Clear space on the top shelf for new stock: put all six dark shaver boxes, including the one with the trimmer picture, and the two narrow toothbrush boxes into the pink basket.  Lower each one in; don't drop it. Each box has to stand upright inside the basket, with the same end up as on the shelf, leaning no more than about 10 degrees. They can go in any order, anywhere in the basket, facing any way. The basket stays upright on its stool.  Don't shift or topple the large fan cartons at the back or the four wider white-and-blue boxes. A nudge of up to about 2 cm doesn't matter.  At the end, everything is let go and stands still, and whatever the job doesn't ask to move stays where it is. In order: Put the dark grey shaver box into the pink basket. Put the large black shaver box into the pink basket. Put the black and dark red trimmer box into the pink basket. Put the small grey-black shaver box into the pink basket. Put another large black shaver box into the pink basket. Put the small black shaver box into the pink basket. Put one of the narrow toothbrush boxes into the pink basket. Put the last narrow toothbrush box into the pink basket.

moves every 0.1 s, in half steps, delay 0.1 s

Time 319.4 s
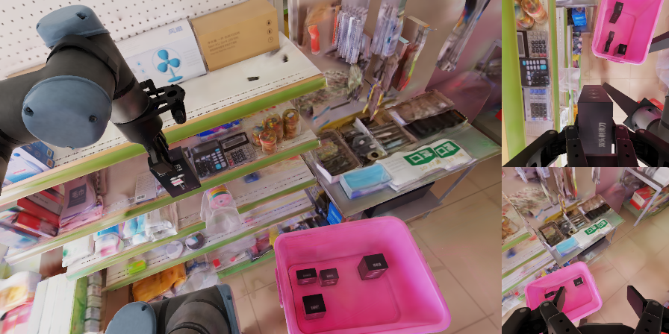C553 R602582295515586548595500470087 L438612335500600500533500405040

L675654469500510500490
L675656469500510500490
L675656469500510500490
L675656469500510500490
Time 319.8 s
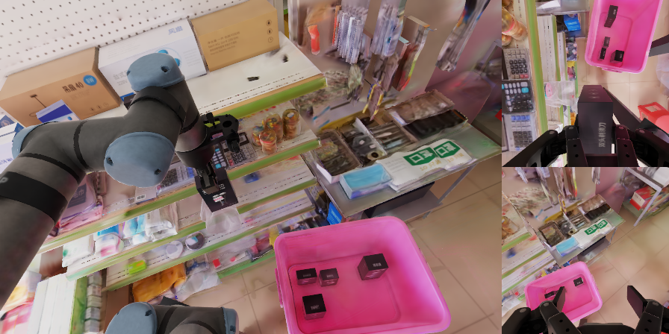C553 R602582295515586548595500470087 L459630331500600500529500404040

L675656469500512500490
L675656469500512500490
L675658469500512500490
L675658469500512500490
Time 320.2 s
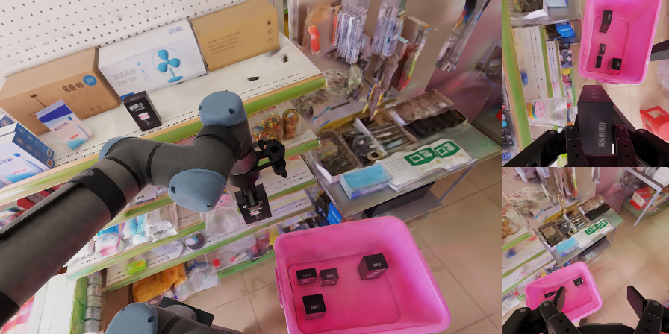C553 R602582295515586548595500470087 L480648329500600500524500403040

L675658469500512500490
L675658469500510500490
L675658469500510500490
L674658472500510500490
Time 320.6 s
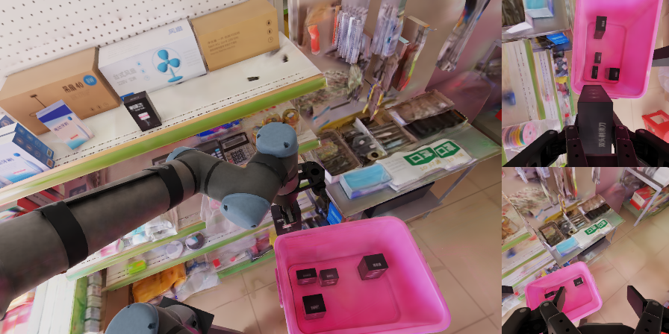C553 R602582295515586548595500470087 L501667325500600500519500402040

L674660472500510500490
L668664472500510500490
L664670472500510500490
L657676473500508500490
